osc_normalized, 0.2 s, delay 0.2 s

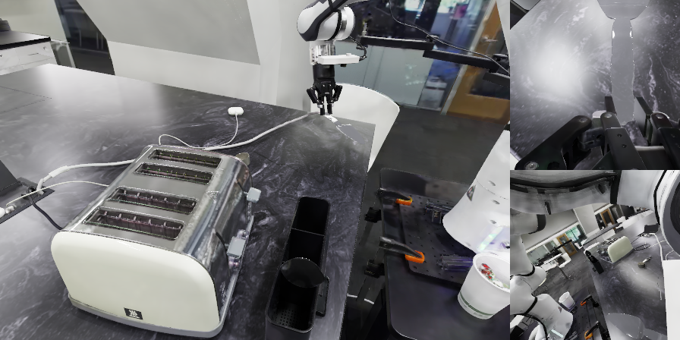R 416 -369 66, -27 35 -90, 80 59 -1, 25. Camera 383 631 464, 23 -79 -57, -95 -30 4

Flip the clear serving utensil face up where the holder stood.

[0.038, 0.092, 0.062, 0.042, -0.100, 0.061, 0.99]
